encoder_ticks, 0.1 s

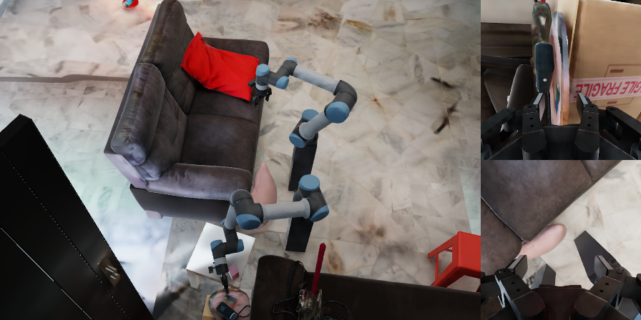R joints -204 -118 117 -88 -90 18, 318 -248 909, -2 1 -100, -68 -73 0, 85. L joints -159 -14 93 -173 -12 4, 419 808 452, -33 92 -21, 7 -20 -98, 42. Camera 253 1661 3057, 6 -56 -82, -99 -10 0
-277,710,3380,1046,1025,2256,85,235,1886,3112,78,1911,2094,42

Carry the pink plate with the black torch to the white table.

-277,710,3380,1046,1025,2256,85,236,1886,3112,78,1912,2094,39
